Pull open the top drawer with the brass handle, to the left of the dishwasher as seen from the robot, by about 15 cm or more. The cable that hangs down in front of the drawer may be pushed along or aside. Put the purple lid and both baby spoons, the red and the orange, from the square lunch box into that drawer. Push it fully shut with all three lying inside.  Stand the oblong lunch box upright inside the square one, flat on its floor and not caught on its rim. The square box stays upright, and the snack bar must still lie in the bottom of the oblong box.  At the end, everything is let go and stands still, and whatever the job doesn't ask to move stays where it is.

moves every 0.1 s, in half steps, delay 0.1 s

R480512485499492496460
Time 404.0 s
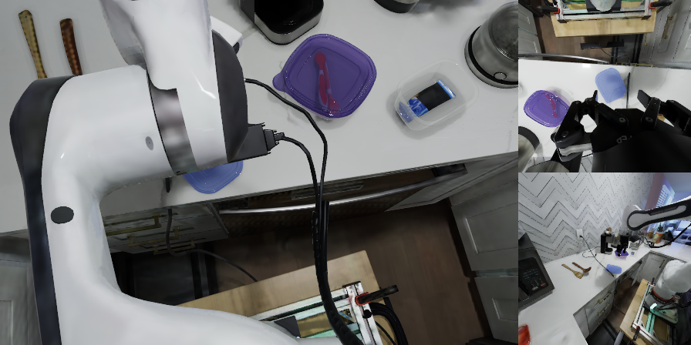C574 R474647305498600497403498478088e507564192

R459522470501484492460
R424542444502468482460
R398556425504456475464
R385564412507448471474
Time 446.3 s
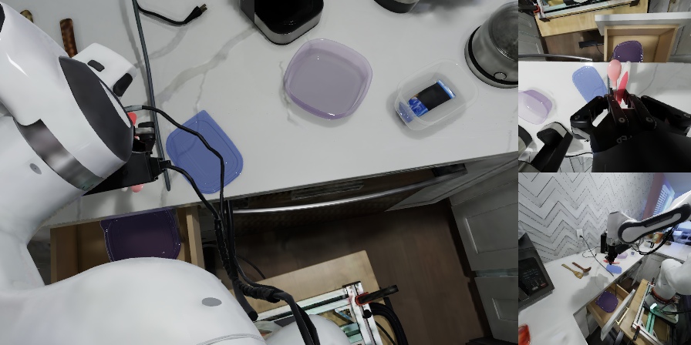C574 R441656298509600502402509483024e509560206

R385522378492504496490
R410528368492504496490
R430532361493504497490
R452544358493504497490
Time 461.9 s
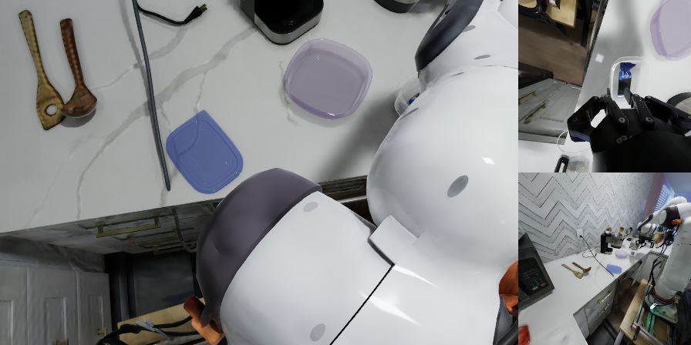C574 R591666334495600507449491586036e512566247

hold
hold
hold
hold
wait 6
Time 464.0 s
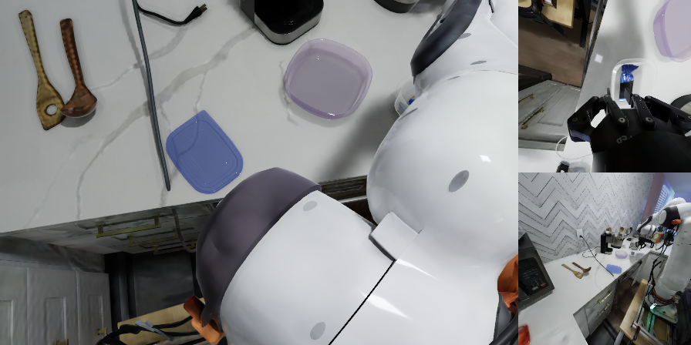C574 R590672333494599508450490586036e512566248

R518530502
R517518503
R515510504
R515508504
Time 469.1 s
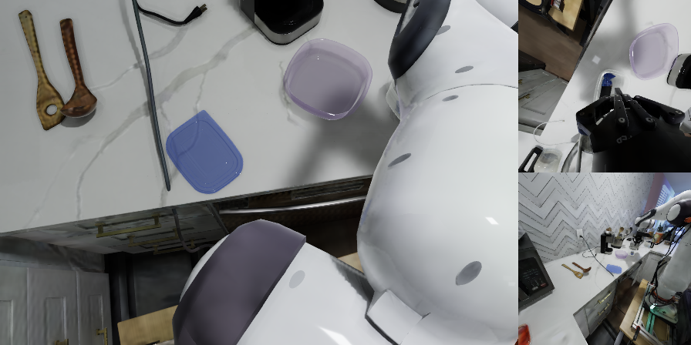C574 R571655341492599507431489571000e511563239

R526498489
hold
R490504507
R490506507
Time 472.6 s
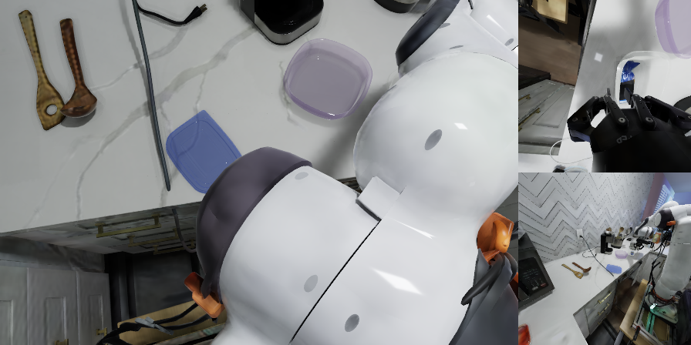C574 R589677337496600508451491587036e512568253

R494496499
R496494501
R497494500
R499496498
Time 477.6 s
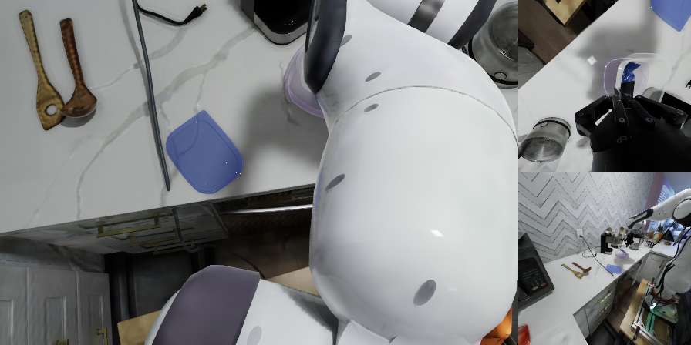C574 R545658348491599505411490545005e508561235

R501500504
R502500503
R504500502
R504500502
R502500503
R502500503
R502500503
R502500503
R502500503
R502500503
hold
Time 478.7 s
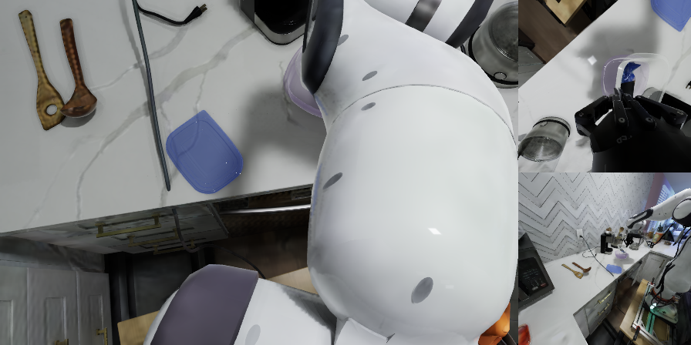C574 R545658348492600505411490545005e508562236

hold
hold
hold
hold
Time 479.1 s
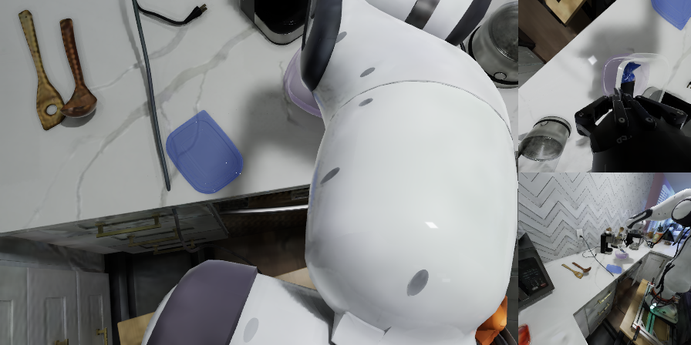C574 R545658348492600505411491545005e508562237

hold
R503518500
R504536502500498503495
R504552502
R505564504
R502568503
R503568500502496503495
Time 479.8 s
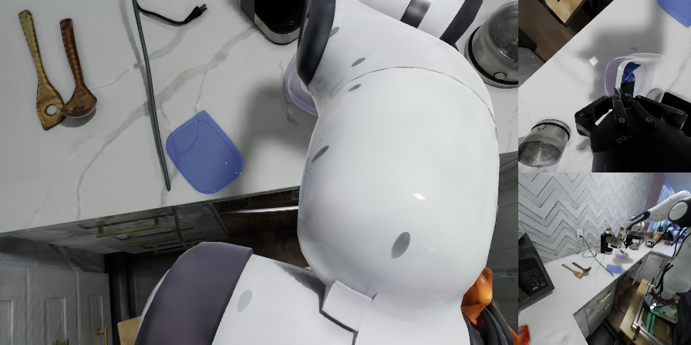C574 R545665349493600503411492546005e507563240

R502564499505496504495
R502560499505496504496
R500544497505496504495
R499526496505498504496
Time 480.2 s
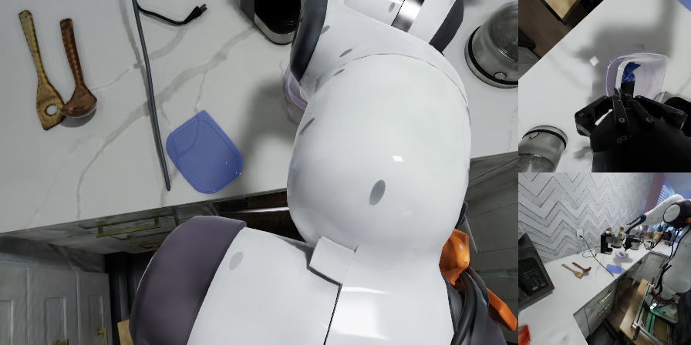C574 R546673349494600502411493545005e506564244

R499512498506498505496
R498506497506498505495
R498504497506498505496
R498504497505498507495
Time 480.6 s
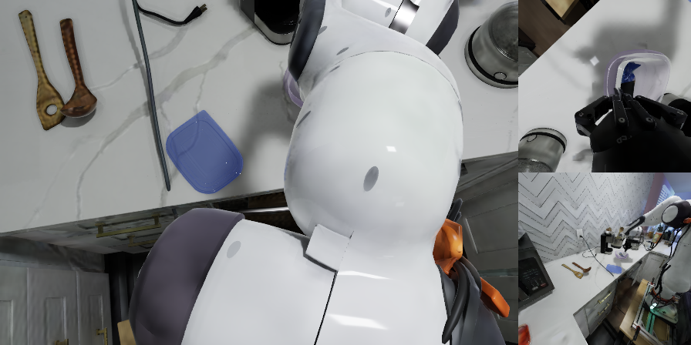C574 R546674349493600503411493545005e506564245

R497504495503498505496
R497500495
R496498498
R494496499
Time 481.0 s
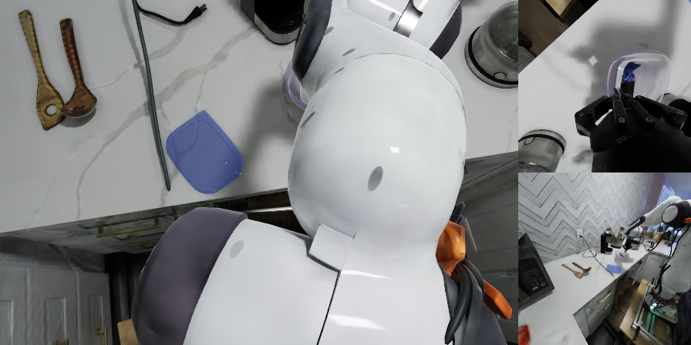C574 R546675349492600504411491545005e506564245

R494496499
R496496498
R497498500
hold
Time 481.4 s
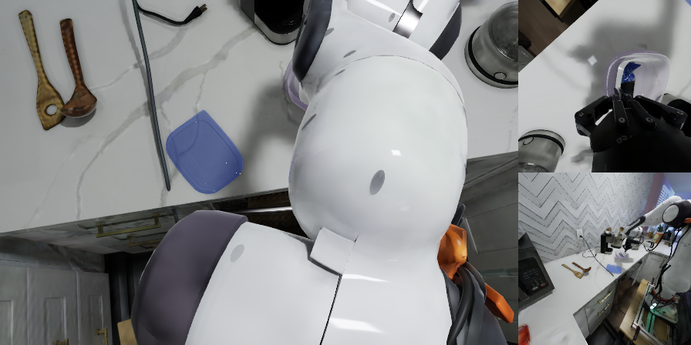C574 R545675349491600504411490544005e506564244

hold
hold
hold
R500500500500500500539
R500500500500500500540
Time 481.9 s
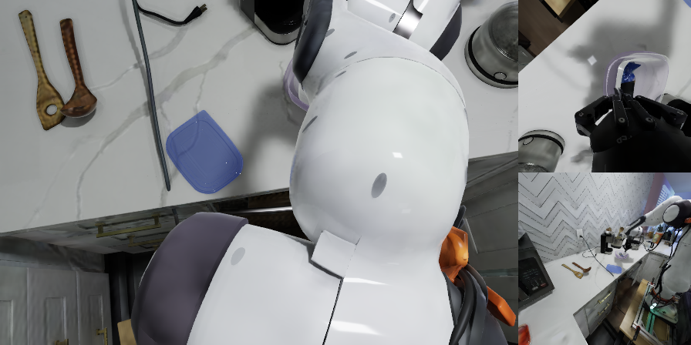C574 R545675349491600504411490544007e506564244

R500500500500500500537
R500500500500500500528
R500500500500500500518
R500500500500500500509
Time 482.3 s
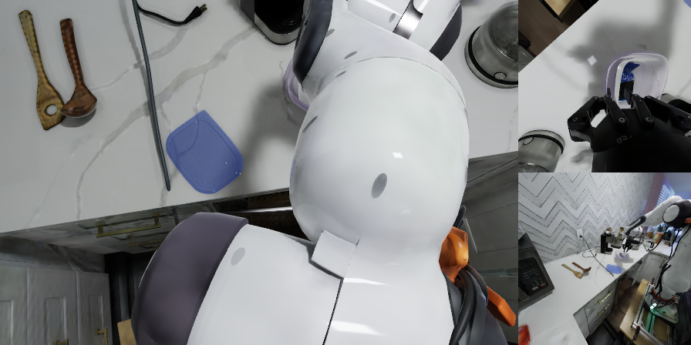C574 R545675349491600504411490544044e506564244

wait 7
R502480499
R506460498
R503432493
R502410486
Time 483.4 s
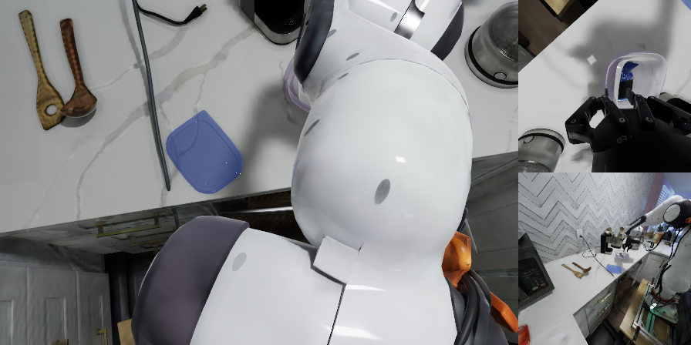C574 R545672349491599506411489544045e507563241

R489396471
R479392459
R471404452494502499500
R468420451493502497500
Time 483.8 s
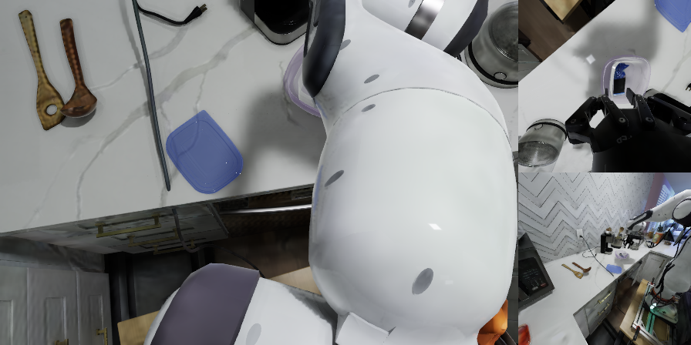C574 R543657346490599507410488543045e508561233

R481450462495504496500
R490478472495504496500
R498498480493504497500
R503508483490504497500
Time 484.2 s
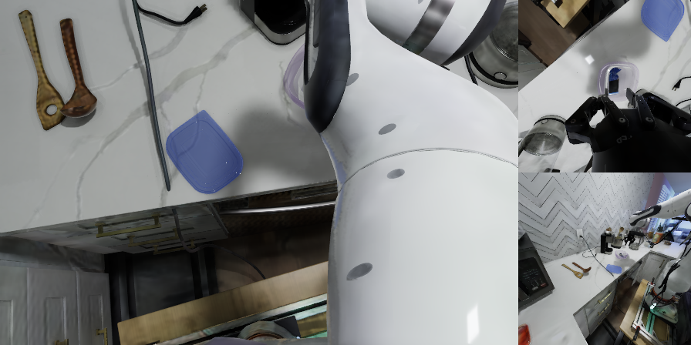C574 R540650343489599508410487543045e510560226

R505508487492502496500
R505508487492502496500
R504506492493502497500
R502502496
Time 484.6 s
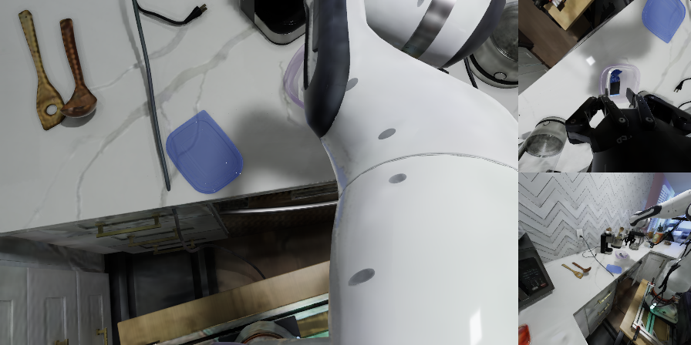C574 R540651342490599506411489544045e510560225

hold
hold
R501500504
R501498504
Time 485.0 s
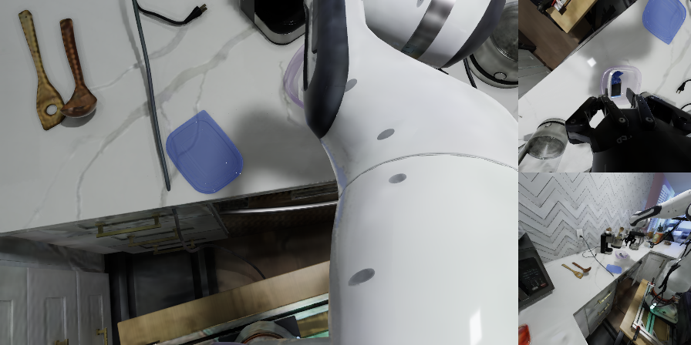C574 R540651341491599504411490544045e510560226

R501498504
R501498504
R501498504
hold
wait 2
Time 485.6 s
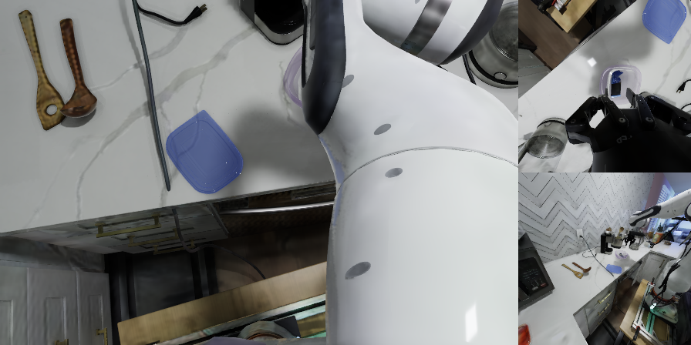C574 R540651342491600504411490544045e510560226

hold
hold
hold
hold
